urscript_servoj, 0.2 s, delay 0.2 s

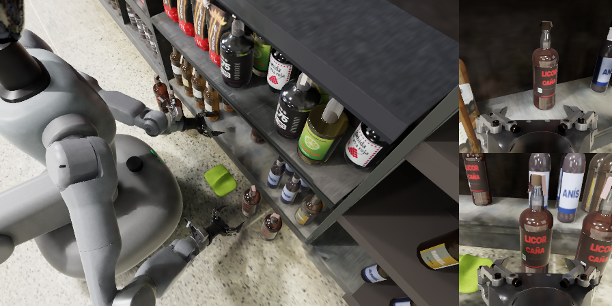R joints -90 37 0 87 44 30 13, 332 -368 142, 90 11 -42, 12 -99 0, 96. L joints 47 -64 31 -97 -39 11 -41, 502 -27 260, 86 -28 -43, -31 -95 -1, 96. Camera 86 -652 1302, 30 40 -87, 80 -60 0
servoj([-1.5753, 0.6455, -0.0032, 1.5147, 0.7766, 0.5309, 0.2335]) # right
rq_move(2) # right
servoj([0.8149, -1.1150, 0.5471, -1.7004, -0.6881, 0.1908, -0.7087]) # left
rq_move(2) # left

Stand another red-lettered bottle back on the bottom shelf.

rq_move(0) # right
servoj([1.0438, -0.8001, 0.5262, -1.9311, -0.6448, 0.0204, -0.6789]) # left
rq_move(0) # left
